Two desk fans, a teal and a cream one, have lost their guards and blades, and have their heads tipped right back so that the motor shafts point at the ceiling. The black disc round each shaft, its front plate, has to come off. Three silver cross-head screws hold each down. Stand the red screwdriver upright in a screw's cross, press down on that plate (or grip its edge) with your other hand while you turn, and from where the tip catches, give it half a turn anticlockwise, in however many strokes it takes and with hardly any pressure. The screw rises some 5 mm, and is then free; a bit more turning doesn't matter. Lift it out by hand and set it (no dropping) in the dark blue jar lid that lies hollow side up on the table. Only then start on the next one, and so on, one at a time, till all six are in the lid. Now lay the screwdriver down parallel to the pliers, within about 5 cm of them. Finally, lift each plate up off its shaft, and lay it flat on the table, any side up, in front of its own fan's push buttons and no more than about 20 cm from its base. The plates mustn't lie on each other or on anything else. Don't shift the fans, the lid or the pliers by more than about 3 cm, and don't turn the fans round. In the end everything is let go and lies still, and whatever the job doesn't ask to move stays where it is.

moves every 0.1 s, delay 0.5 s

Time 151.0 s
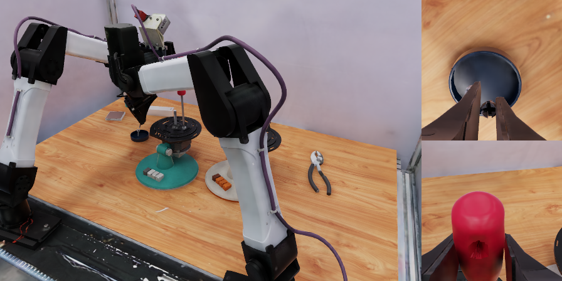C532 R477575455565503576576494435028 L438631498543587524540505409010

R502491498504500504490 L500502489495529507500
R502491499503500503490 L499502488494529507500
R502493498 L499504489495522505500
R502496498 L500505489496515503500
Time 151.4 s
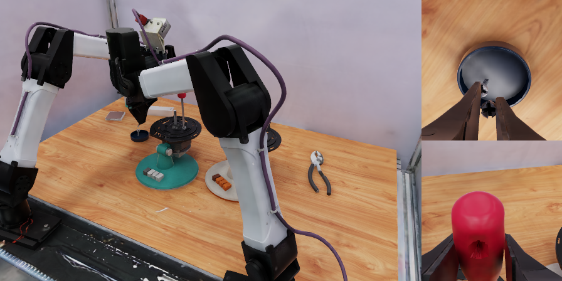C532 R477575454565503576576495435028 L438631499540591512517506402010

L500508488496509502500
R500503500 L501510491497506501500
R500504500 L501515492497504501500
R499504500 L501520492497504501500
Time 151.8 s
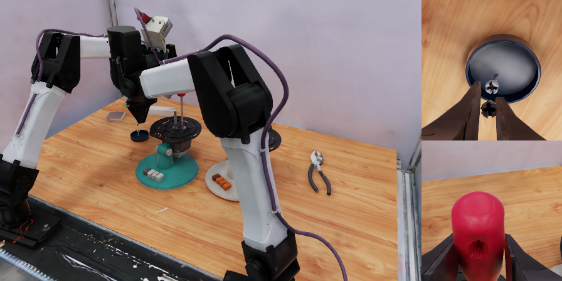C532 R477573454565502576576500435028 L438632500536593502494505400010

R500504500 L501521493497503501500
R500503501 L503520495498503500500
R500503501 L503517497
R500503501 L504514497
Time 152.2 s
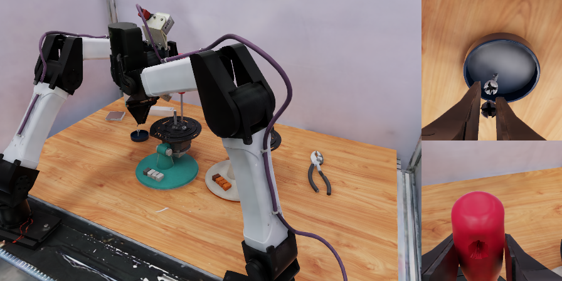C532 R477572454565502576576501435028 L437633498535594499489503401010

R499503500 L504510497499503500510
R499503500 L503508497499503500510
R499503501 L503506496499503500508
R500503501 L503504496
